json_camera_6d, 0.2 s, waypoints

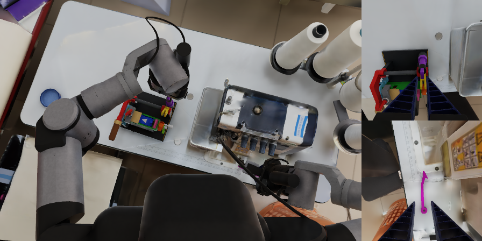R 267 188 1100, -28 6 96, 38 -91 16, 31. L -39 -85 1025, 2 14 99, 93 36 -7, 18. Camera 1159, 0 -18 -98
{"right": {"position": [0.267, 0.188, 1.100], "rotation": [-0.882, -0.411, -0.231, 0.381, -0.910, 0.163], "gripper": 0.031}, "left": {"position": [-0.039, -0.085, 1.025], "rotation": [0.370, -0.921, 0.119, 0.929, 0.364, -0.069], "gripper": 0.018}}

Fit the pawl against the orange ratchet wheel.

{"right": {"position": [0.263, 0.188, 1.114], "rotation": [-0.882, -0.410, -0.232, 0.380, -0.910, 0.163], "gripper": 0.020}, "left": {"position": [-0.038, -0.085, 1.025], "rotation": [0.370, -0.921, 0.125, 0.929, 0.364, -0.071], "gripper": 0.019}}
